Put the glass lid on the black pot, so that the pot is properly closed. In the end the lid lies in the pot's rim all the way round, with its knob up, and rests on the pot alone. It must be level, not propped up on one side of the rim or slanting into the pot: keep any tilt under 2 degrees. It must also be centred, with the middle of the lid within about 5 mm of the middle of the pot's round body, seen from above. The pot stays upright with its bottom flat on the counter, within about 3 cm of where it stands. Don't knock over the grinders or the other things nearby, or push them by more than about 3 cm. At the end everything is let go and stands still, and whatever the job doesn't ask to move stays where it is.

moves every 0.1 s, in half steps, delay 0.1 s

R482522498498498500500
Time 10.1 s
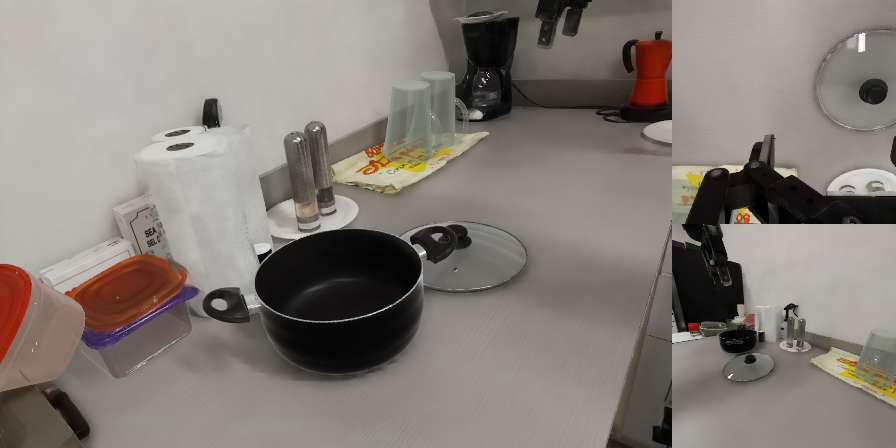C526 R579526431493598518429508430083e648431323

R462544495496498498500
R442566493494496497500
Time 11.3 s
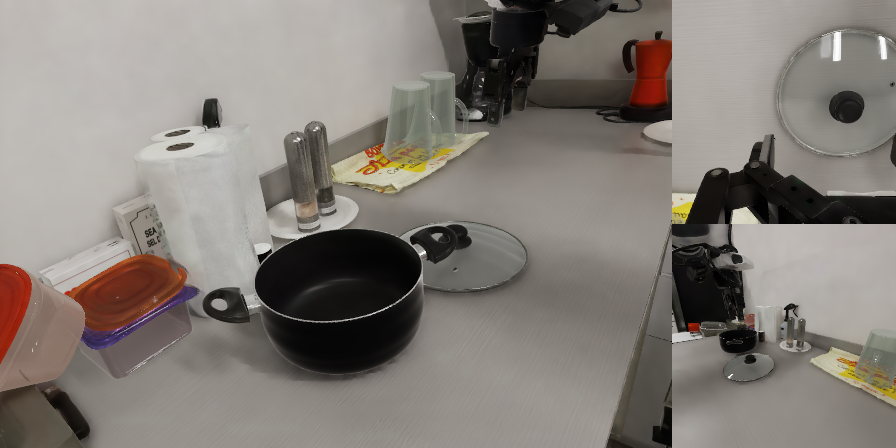C526 R558554426497600509434505425083e627433341

R439562506496500499500
R438566508496500499500
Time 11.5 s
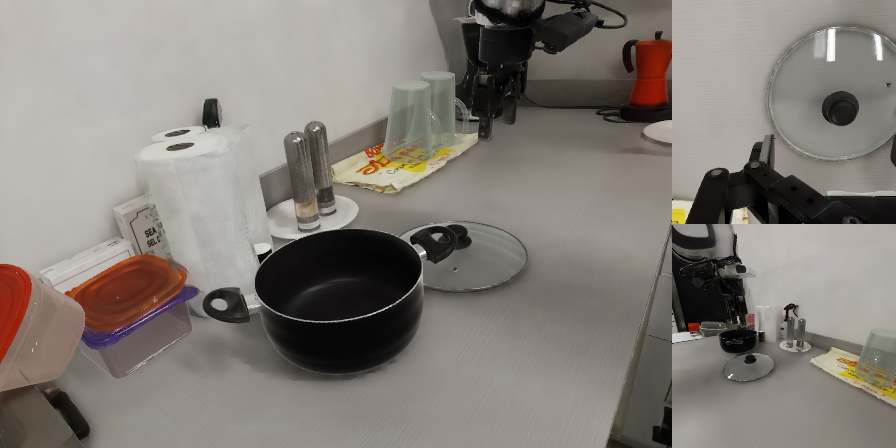C526 R556557426498600508434504425083e624434343

R433576506496500499500
R443562507
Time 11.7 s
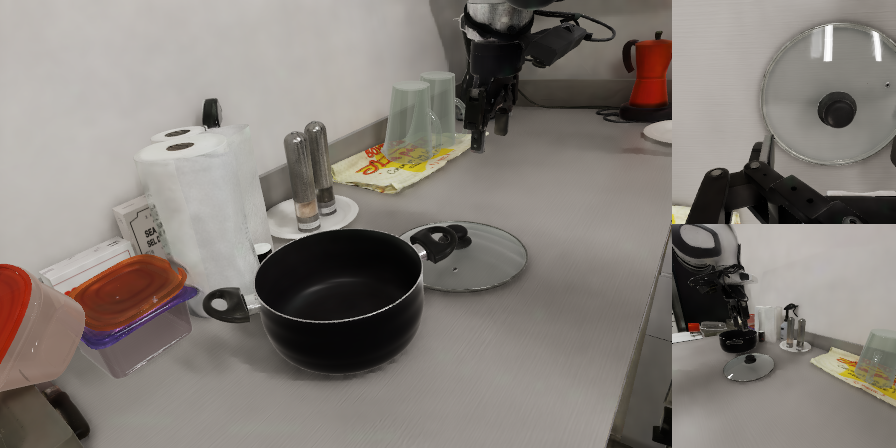C526 R552563425499600506435504424083e619436347

R443568507496500501500
R447572507496500501500
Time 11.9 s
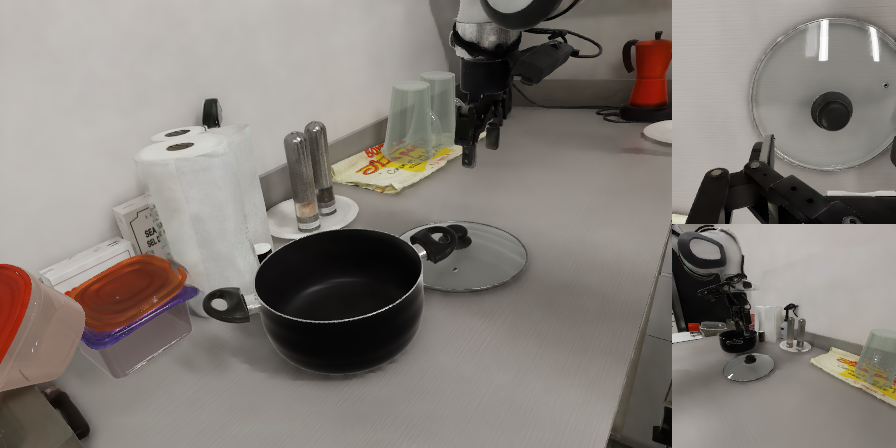C526 R549569425500600505436504424083e615438350

R447572507494498501500
R451566508
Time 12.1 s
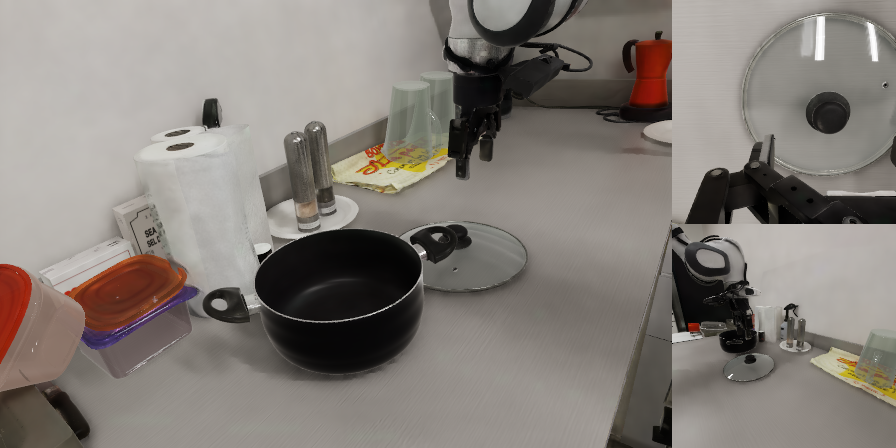C526 R546574424500600503436503423083e612441353

R459560509
R466550510498498502500
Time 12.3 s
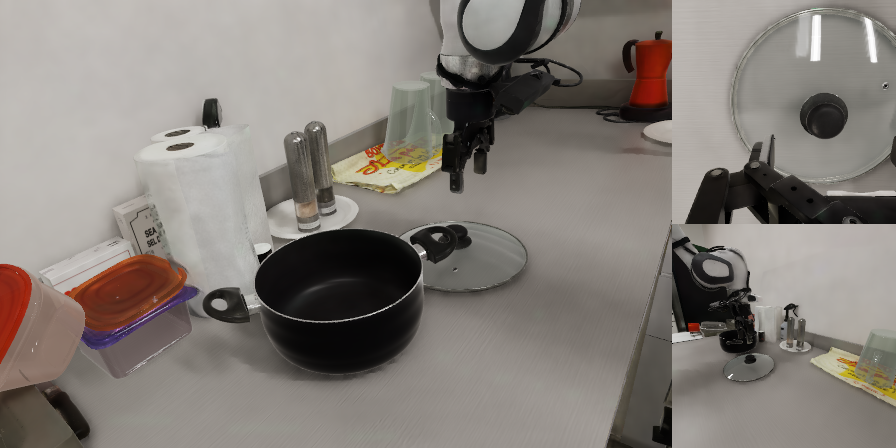C526 R544578424501600502436502423083e609442355

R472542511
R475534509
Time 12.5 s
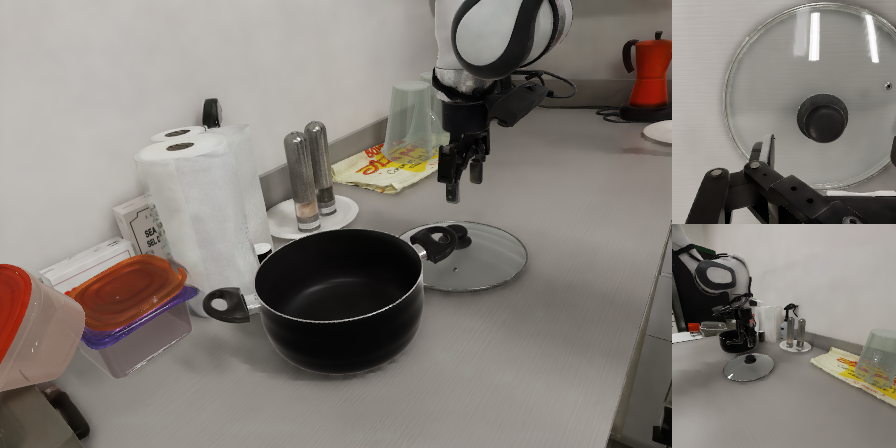C526 R543582424502600501436502423083e607444357

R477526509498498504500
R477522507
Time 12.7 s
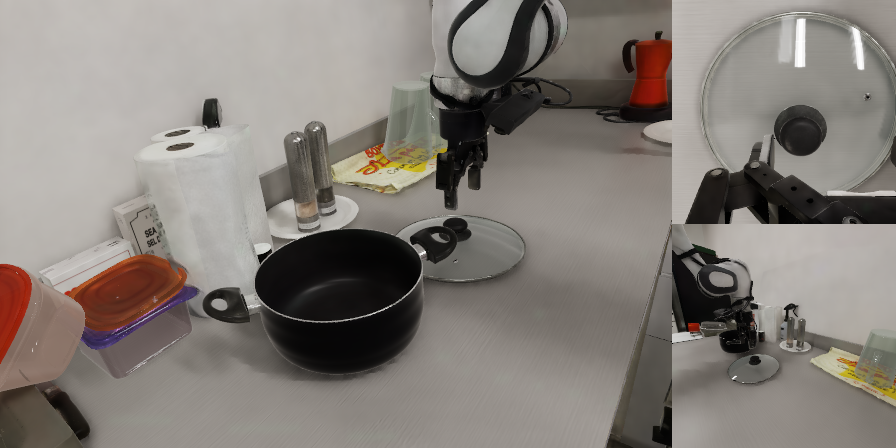C526 R543584425502600501436502423083e605446358

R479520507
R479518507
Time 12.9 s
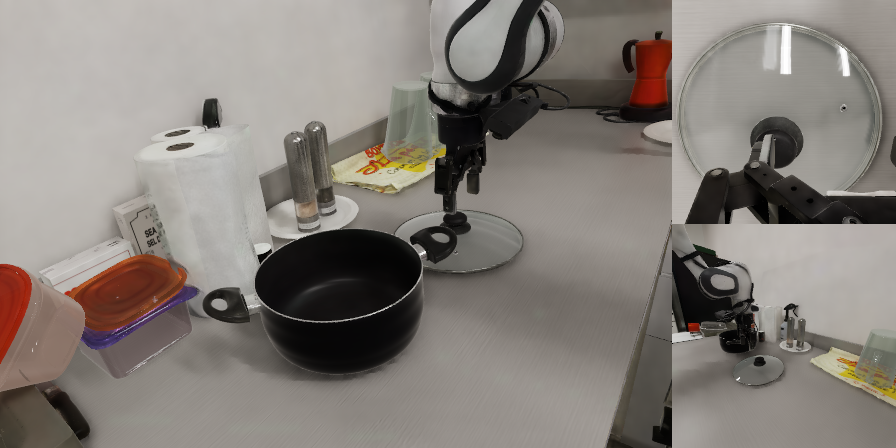C526 R542586424502600500437502423083e604447359

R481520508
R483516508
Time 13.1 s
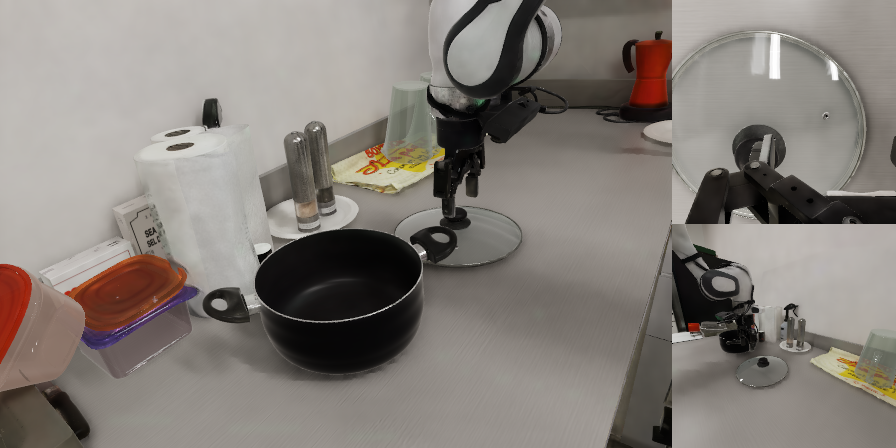C526 R542588424502600500437501423083e603448360

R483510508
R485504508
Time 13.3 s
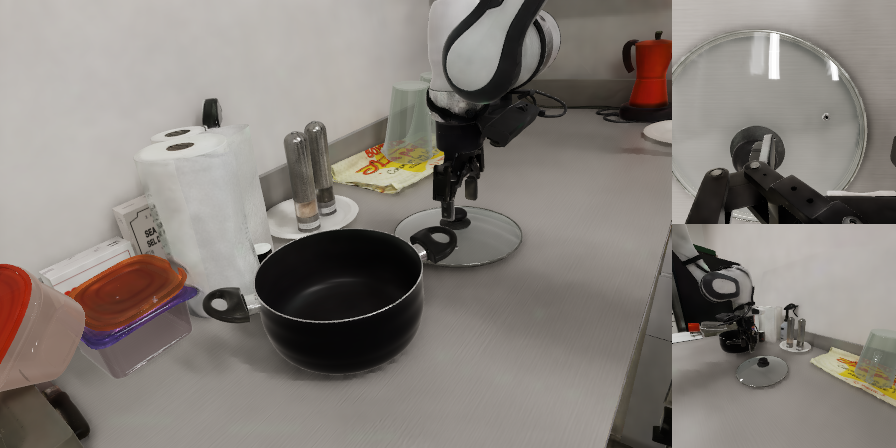C526 R541589424502600500437501423083e602448360

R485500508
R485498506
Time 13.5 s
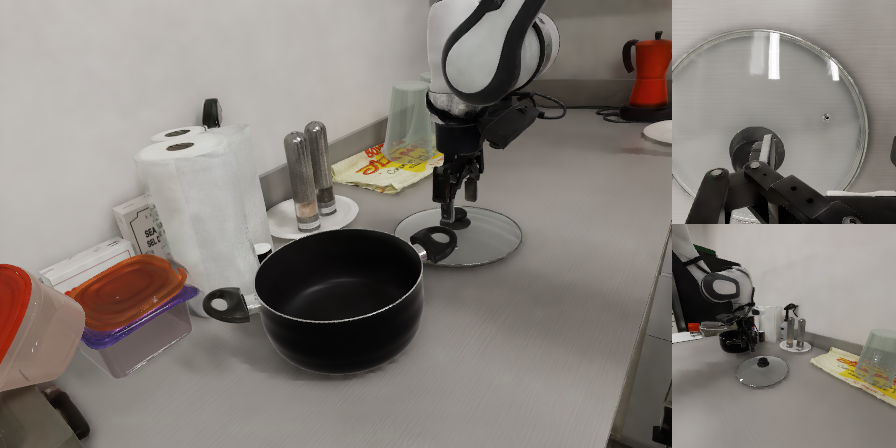C526 R541589425502600500437501423083e602449360

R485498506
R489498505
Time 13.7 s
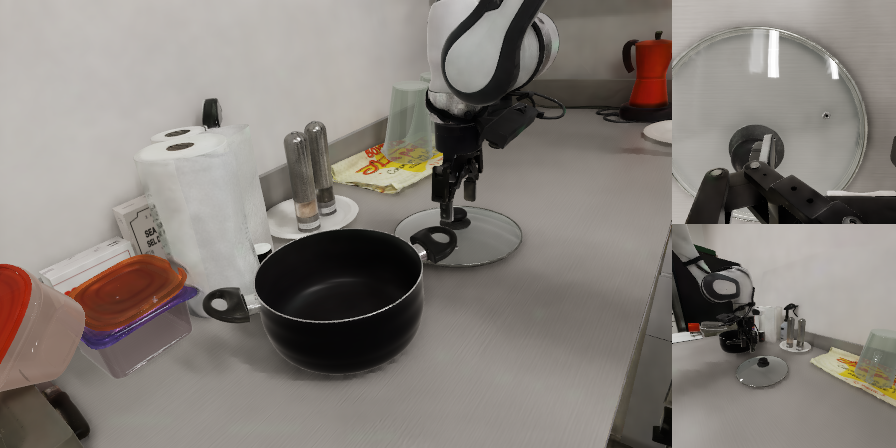C526 R540589425501600500437501423083e602449361

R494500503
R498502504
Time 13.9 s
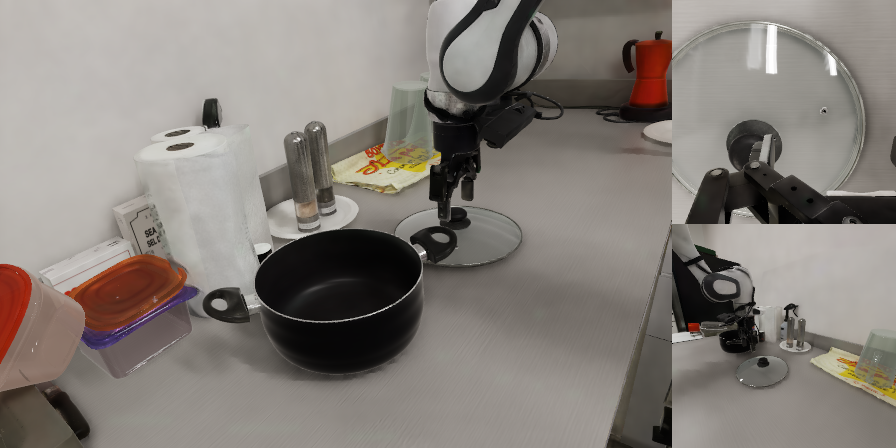C526 R540589425501600500437501422083e602449361

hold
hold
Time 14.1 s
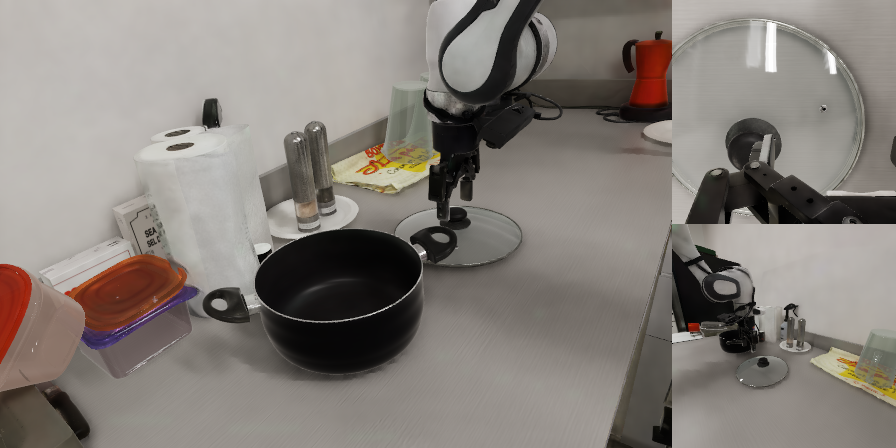C526 R539589425500600500437500422083e602449361

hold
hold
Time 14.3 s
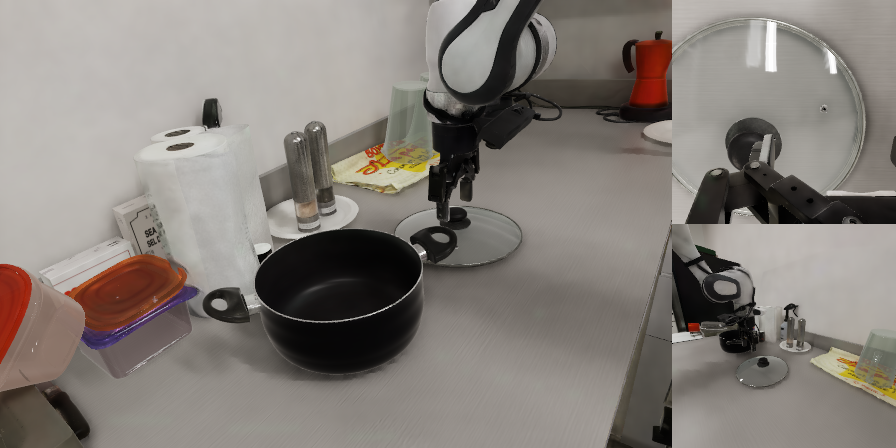C526 R539589425500600500437500422083e602449361

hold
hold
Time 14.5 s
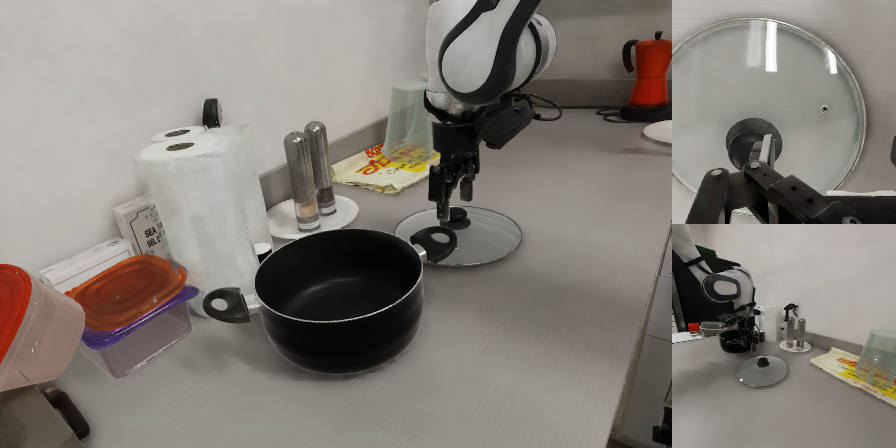C526 R540589425500600500437500422083e602449361

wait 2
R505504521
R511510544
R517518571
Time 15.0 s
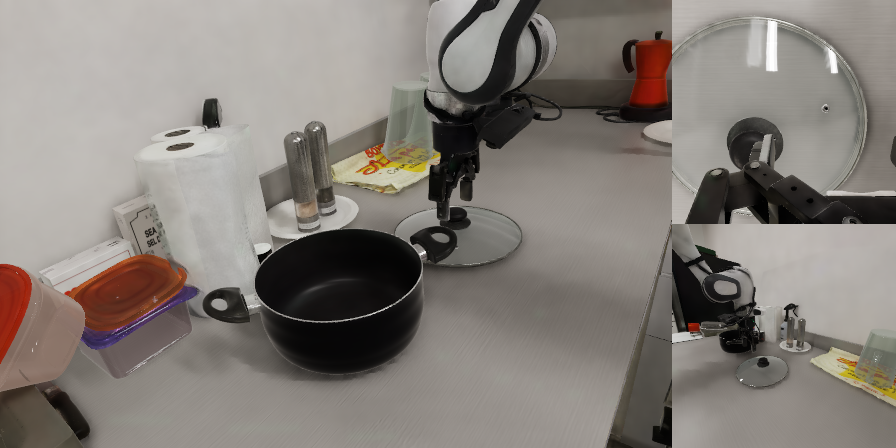C526 R540589427500600500437500422083e602450362

R518524581
R516526579
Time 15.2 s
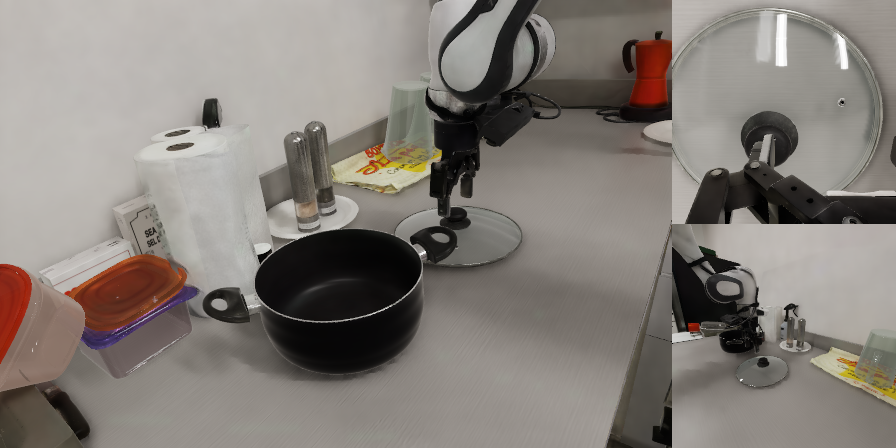C526 R541590431499600501437500422083e602451364

R509522556
R505526539
